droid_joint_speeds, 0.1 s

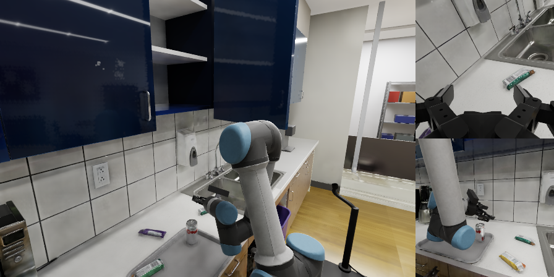R joints -197 -68 149 -241 -107 32, 473 -83 198, 77 -55 -33, -64 -65 -41, 85. Camera -75 666 727, 56 -80 -23, -82 -57 0

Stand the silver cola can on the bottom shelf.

[0.38, 0.11, 0.08, 0.15, -0.12, -0.48, 0.00]
